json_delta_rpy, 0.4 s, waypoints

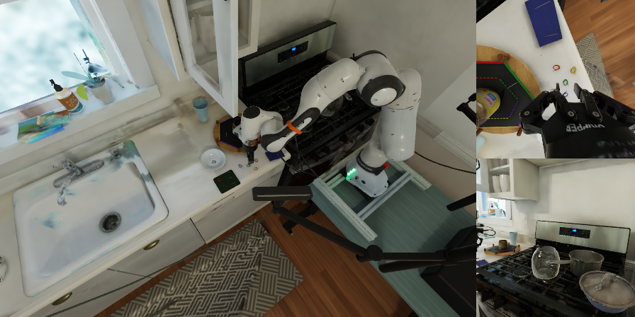R 483 -352 58, -1 3 -100, 49 87 2, 41. Camera 867 132 1056, -28 -44 -85, -84 54 0

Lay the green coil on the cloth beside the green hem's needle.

{"arm": {"position": {"x": 9.1, "y": 4.4, "z": -34.9}, "rotation": {"roll": -1.8, "pitch": -0.5, "yaw": 11.3}, "grip": 0.46}}
